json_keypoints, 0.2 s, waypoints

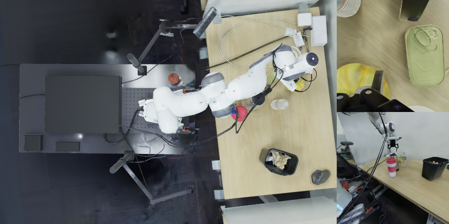R 664 203 181, -11 -13 -99, -72 69 -1, 88. Camera 54 -12 1997, -2 0 -100, 100 1 -2
{"arm": {"points": [677.6, 218.6, 299.3, 703.3, 166.0, 181.5, 625.7, 240.8, 180.5]}}

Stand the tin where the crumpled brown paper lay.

{"arm": {"points": [677.5, 235.6, 291.2, 705.7, 184.9, 173.1, 623.0, 253.9, 172.9]}}
